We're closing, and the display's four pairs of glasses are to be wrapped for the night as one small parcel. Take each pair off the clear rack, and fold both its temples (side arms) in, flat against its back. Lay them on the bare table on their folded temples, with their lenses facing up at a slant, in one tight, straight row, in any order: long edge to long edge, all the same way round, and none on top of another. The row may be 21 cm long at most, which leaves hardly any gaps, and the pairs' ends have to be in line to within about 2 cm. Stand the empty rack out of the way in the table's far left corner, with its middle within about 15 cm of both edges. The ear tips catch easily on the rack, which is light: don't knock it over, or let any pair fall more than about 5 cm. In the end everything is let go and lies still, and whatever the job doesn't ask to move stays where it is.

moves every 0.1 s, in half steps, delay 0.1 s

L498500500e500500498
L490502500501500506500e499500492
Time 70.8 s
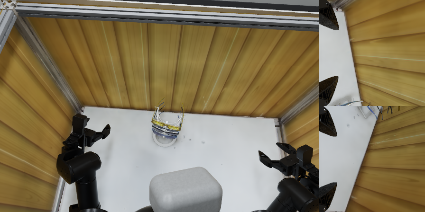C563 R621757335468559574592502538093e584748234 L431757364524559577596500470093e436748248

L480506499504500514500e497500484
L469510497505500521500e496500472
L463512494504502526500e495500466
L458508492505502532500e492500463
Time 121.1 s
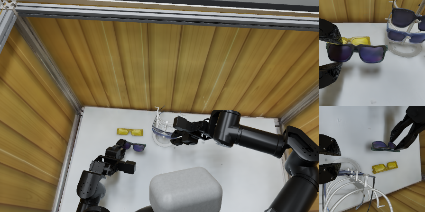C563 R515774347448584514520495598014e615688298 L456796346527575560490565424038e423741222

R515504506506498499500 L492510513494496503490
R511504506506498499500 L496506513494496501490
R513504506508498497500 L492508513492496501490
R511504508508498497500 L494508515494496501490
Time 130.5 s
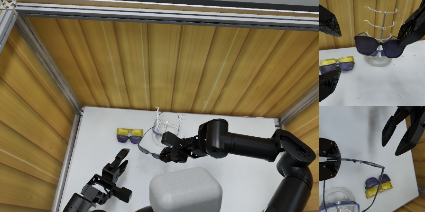C563 R501771325445583507524507597004e611694299 L465773328544552573484585450069e416724198

R485494494485500506496 L509490491506504499500
R487496494485502504496 L509492493506504499500
R491498495488500504496 L507494495
R491498495490500504496 L505494495504502499500
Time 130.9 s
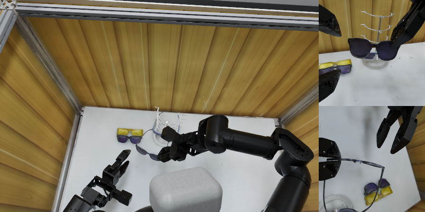C563 R498770324441581499524518595004e610695299 L466771326546548574483587454069e416722196

R491498495490500504496 L507492495
R489496494488500504496 L507492495504504499500
R489496496490500504496 L507492495
R489496498490500504496 L503494495504502499500
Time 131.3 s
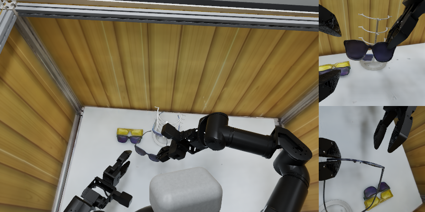C563 R497769323440579494524525594004e609695300 L468769325548547575483588456069e416721196

R489496496490500504496 L505494495
R489498496490502504496 L505494495504502499500
R491498495492500501496 L505496495
R493498495492500501496 L503498495502502500500
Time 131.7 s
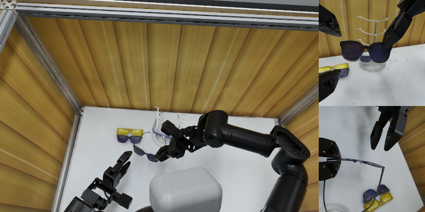C563 R495768323438578490524531592004e607695301 L468768325549545575483589458069e415720195

R491496495492500501496 L504496497502502498500
R491496497492500503496 L506494497504502497500
R491496495492500503496 L505496495
R491496497492500503496 L505496495502502500500
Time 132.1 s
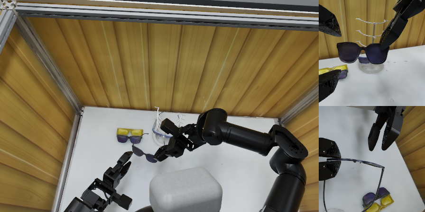C563 R494767323437576486524537590004e606695302 L469767324550543575483590460069e415720195

R491498495492500503496 L504496497
R495500497
R497502494
R497500494
